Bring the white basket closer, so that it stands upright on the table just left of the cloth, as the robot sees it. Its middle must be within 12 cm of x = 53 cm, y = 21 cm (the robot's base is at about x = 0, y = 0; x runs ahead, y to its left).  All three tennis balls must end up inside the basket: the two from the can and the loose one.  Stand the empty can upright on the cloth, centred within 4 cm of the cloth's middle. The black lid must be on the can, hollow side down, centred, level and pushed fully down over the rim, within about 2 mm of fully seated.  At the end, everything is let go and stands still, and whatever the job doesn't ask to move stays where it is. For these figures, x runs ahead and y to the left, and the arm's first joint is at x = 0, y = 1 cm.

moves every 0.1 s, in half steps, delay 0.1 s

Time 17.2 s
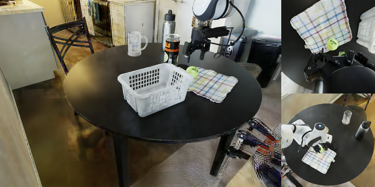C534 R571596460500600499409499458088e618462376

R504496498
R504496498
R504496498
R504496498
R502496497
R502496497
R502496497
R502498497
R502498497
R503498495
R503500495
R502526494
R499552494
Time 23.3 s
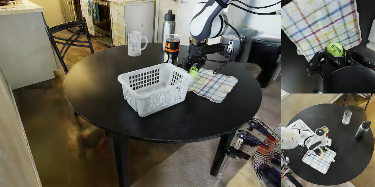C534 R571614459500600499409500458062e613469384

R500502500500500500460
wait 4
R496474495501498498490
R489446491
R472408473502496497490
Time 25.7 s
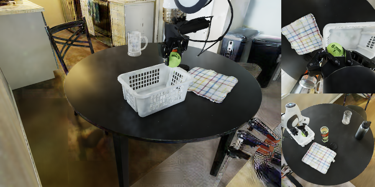C534 R536581423509599505414510451062e613455358

R451556476
R452568486503498499490
R456578495
R458590499503496499490
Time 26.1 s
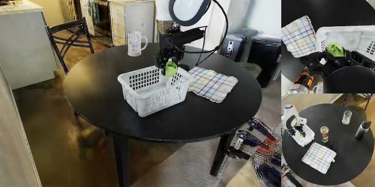C534 R533589416512599505414513450062e608458359

R464578501
R468574505
R470566509
R474560514
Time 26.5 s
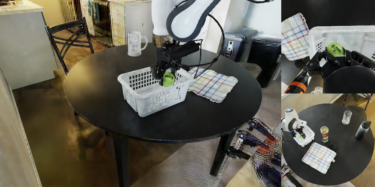C534 R531600414513599506415514449062e603462363

R476554515
R476548515
R477534514
R477530514
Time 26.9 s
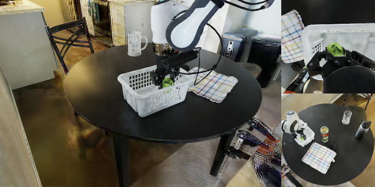C534 R531607414513599505415514449062e600465365

R479526515
R480526516
R480528516
R481530514
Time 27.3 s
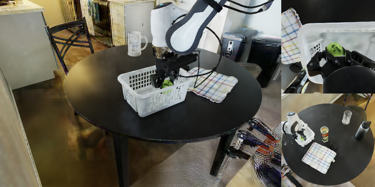C534 R531610415513599505415514449062e598466366

R480528513
R480522513
R479516515
R479512515
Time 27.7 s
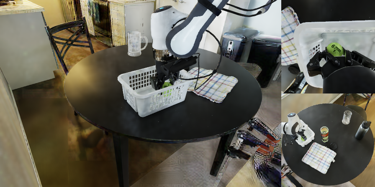C534 R531612415513599505415514449062e597467367

R479510515
R480510513
R480510513
R484510511
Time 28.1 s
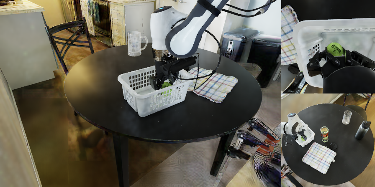C534 R530613415513599506415514449062e597468367

R488508507
R493504503
hold
hold
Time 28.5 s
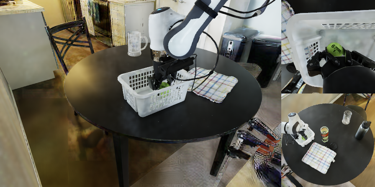C534 R528614416512599507415514449062e596469368

hold
hold
R501502498500500500514
R501502498500500500513
R501502498500500500513
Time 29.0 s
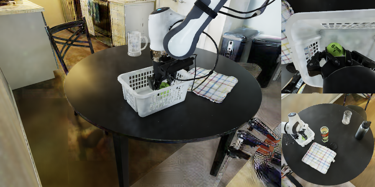C534 R528614416512599507415514449064e595469368

R503500499500500500508
hold
R502494501
R502494501
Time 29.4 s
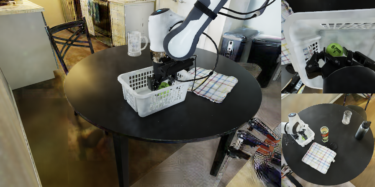C534 R528614416512599507415514449075e595470368

R500494500
R500494500
R500494500
R501496498
R501470498497506498500
R498444496493512496500
R504400498485524493500
R507366497475534491500
R518344502468542491500
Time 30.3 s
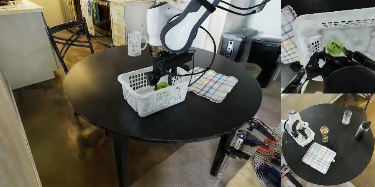C534 R528610418513599505413514453075e596468367

R527336510459548493500
R542344523456552495500
R550356533450554496500
R560370544448556500513
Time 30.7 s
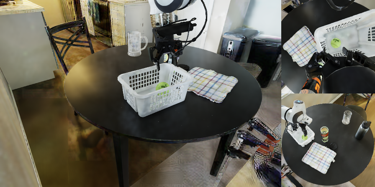C534 R531586421517598488405513473075e604462365

R563380550446558503513
R566392560445560507510
R566400567446562510500
R564416575445562515500
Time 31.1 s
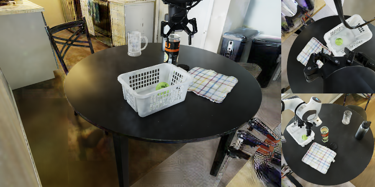C534 R543566429509592462401510500088e610461370

R561430582446562517500
R559450593445560522500
R557464599448560526500
R557486611449558531500
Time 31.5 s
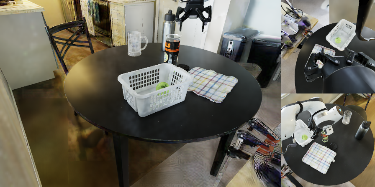C534 R558553444483578440407507535088e618466381

R557502618452558533500
R556524624456556536500
R553540627459554538500
R545558626461552542500
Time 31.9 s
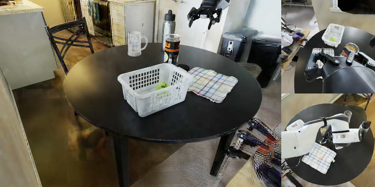C534 R568553458457563436419505559088e625473393

R536570625465554544500
R510584606470552547500
R489594588474550548500
R460590558480542542500
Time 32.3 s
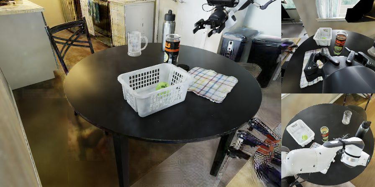C534 R576565475429543444439503579088e634488405

R441582536487536535500
R439560518494526527500
R444538506499520523500
R463512505501514517500
